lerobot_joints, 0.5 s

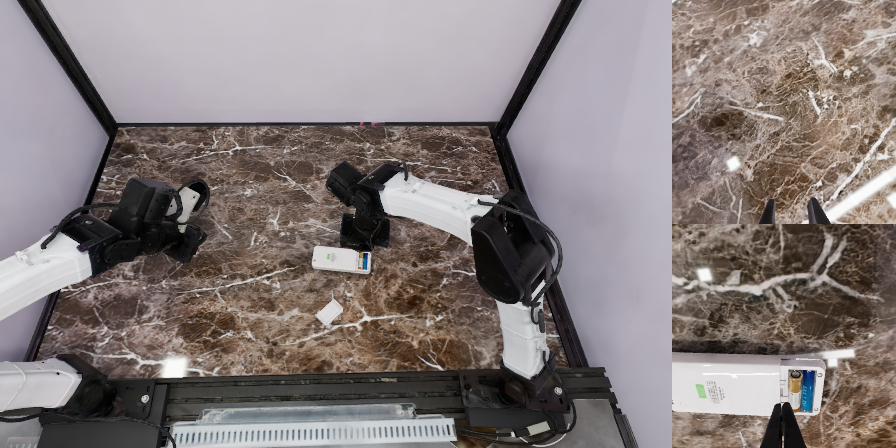R joints 47 121 93 -58 0 50, 304 -114 57, 5 6 -100, -12 -99 -6, 0. L joints -31 75 50 -29 -1 0, 294 226 136, 50 -29 -81, -50 -87 0, 21. Camera -114 -30 838, 52 -3 -85, -3 -100 2
{"right_j1.pos": 47.2, "right_j2.pos": 120.8, "right_j3.pos": 93.3, "right_j4.pos": -58.3, "right_j5.pos": 0.0, "right_j6.pos": 49.8, "right_grip.pos": 0, "left_j1.pos": -31.4, "left_j2.pos": 75.4, "left_j3.pos": 49.7, "left_j4.pos": -28.6, "left_j5.pos": -1.4, "left_j6.pos": -0.5, "left_grip.pos": 22}

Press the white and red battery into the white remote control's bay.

{"right_j1.pos": 46.7, "right_j2.pos": 124.6, "right_j3.pos": 95.6, "right_j4.pos": -59.9, "right_j5.pos": 0.4, "right_j6.pos": 49.1, "right_grip.pos": 0, "left_j1.pos": -31.4, "left_j2.pos": 75.4, "left_j3.pos": 49.7, "left_j4.pos": -28.6, "left_j5.pos": -1.4, "left_j6.pos": -0.5, "left_grip.pos": 21}
